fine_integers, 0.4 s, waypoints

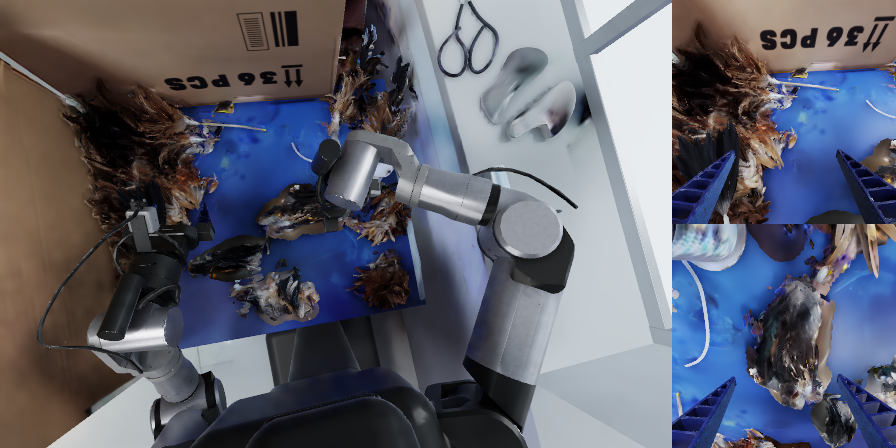R 405 -103 115, 1 8 -100, -99 10 0, 103. L 439 213 194, 81 -15 -56, -16 -99 2, 103. Camera 283 -43 919, 7 -10 -99, -20 -98 8
40497,-10265,11473,-20651,22908,788,10298,43946,21299,19397,26860,-2022,14203,10340

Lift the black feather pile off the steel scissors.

41073,-9028,10444,-19917,23535,795,10340,43946,21326,19405,26856,-1991,14216,10340
